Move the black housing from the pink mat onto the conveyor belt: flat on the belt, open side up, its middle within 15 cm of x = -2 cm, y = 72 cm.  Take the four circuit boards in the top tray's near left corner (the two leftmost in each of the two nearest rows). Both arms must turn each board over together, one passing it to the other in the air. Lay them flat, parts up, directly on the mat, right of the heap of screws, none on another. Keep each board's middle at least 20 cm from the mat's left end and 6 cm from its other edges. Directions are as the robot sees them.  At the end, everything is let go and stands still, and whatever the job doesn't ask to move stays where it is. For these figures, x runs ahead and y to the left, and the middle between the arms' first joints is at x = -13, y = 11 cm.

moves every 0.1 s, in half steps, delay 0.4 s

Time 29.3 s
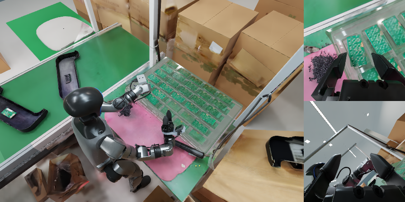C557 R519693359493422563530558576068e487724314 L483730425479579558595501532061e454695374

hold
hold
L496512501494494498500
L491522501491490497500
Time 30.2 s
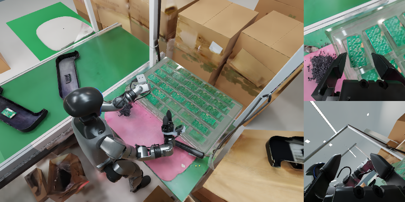C557 R519692359493422563530558576068e487724314 L483731426479580556594500535061e454695376

L497524497
L496522499
L499516497
L498512499
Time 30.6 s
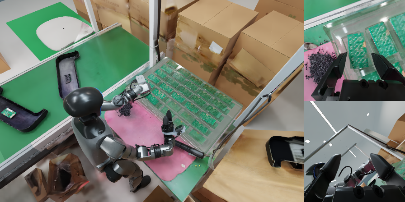C557 R519692359493422563530558576068e487724314 L482734426478582552592500538061e453695377

L498510499
L498510499
L500508500
L500508500
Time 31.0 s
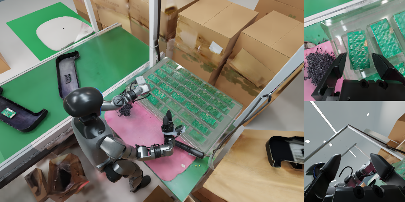C557 R519692359493422563530558576068e487724314 L482736426478582552592500539061e453696378

L498508499
L500506500
L500504500
L500504500
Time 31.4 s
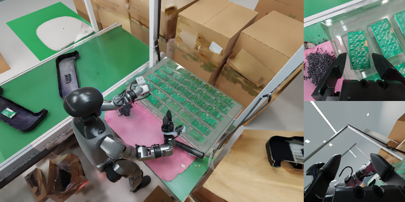C557 R519692359493422563530558576068e487724314 L482736426477583552592501539060e453696378

L500504500
L500504500
L500504500
L500504500
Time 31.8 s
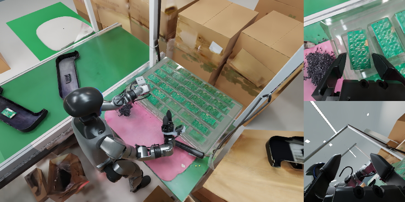C557 R519692359493422563530558576068e487724314 L482736425477583551592501539060e453696378

L500504500
L500504500
L500504500
L500504500498500499480
L500504500498500499480
L499504497498500499488
L499504496497500501493
L499504497497500501493
L499504496499500502493
